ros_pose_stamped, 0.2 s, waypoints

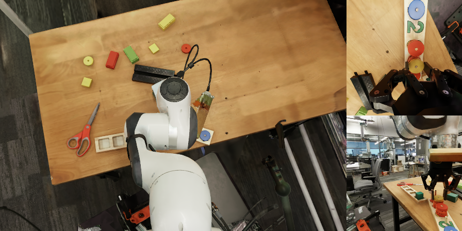R 350 -152 57, 0 0 -100, -70 72 0, 37. Camera 119 -40 1118, 23 -11 -97, -44 -90 0
pose: {position: {x: 0.3502, y: -0.1521, z: 0.0574}, orientation: {x: -0.375, y: 0.927, z: -0.002, w: 0.000}}
gripper: {position: 0.0369}

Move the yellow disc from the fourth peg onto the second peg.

pose: {position: {x: 0.3480, y: -0.1532, z: 0.0747}, orientation: {x: -0.376, y: 0.927, z: -0.002, w: 0.000}}
gripper: {position: 0.0004}
